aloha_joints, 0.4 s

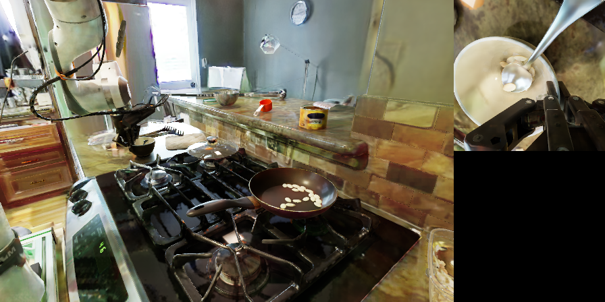R joints 8 22 41 -128 -36 156 -45, 379 462 48, 16 18 -97, -85 -48 -23, 8. Camera 176 -518 395, 52 77 -37, 82 -57 -2
[0.132, 0.384, 0.714, -2.242, -0.623, 2.730, -0.777, 0.09]

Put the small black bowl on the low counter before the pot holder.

[0.072, 0.328, 0.782, -2.264, -0.547, 2.701, -0.832, 0.75]
